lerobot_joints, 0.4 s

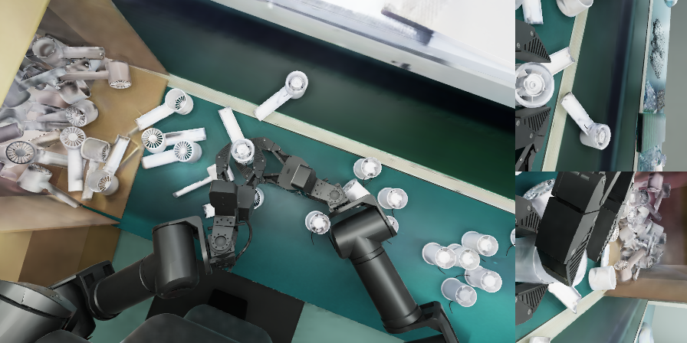R joints -13 -31 48 -97 -18 4 40, 347 108 31, 8 94 -34, 100 -8 0, 56. L joints 22 19 -37 -140 26 32 69, 348 109 90, 81 24 -54, 28 -96 -1, 56. Camera 266 32 758, 7 4 -100, 36 -93 -1
{"right_j1.pos": -12.8, "right_j2.pos": -31.4, "right_j3.pos": 48.0, "right_j4.pos": -96.8, "right_j5.pos": -17.6, "right_j6.pos": 4.2, "right_j7.pos": 39.5, "right_grip.pos": 52, "left_j1.pos": 22.2, "left_j2.pos": 18.7, "left_j3.pos": -37.0, "left_j4.pos": -139.5, "left_j5.pos": 26.5, "left_j6.pos": 32.4, "left_j7.pos": 69.1, "left_grip.pos": 52}

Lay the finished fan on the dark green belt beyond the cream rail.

{"right_j1.pos": -12.8, "right_j2.pos": -31.4, "right_j3.pos": 48.0, "right_j4.pos": -96.8, "right_j5.pos": -17.6, "right_j6.pos": 4.2, "right_j7.pos": 39.5, "right_grip.pos": 15, "left_j1.pos": 22.4, "left_j2.pos": 18.9, "left_j3.pos": -37.2, "left_j4.pos": -137.2, "left_j5.pos": 25.8, "left_j6.pos": 30.2, "left_j7.pos": 68.0, "left_grip.pos": 18}
